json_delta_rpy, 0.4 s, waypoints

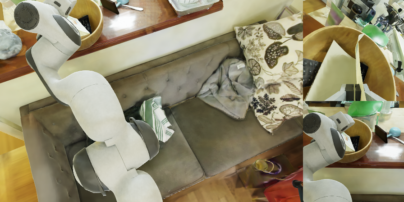R 687 446 947, 69 16 -71, 67 -53 52, 2. Camera 115 19 1526, 42 5 -91, 13 -99 0

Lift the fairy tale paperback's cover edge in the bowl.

{"arm": {"position": {"x": 1.4, "y": 15.9, "z": 1.8}, "rotation": {"roll": -5.2, "pitch": 3.7, "yaw": 2.5}, "grip": 0.00}}
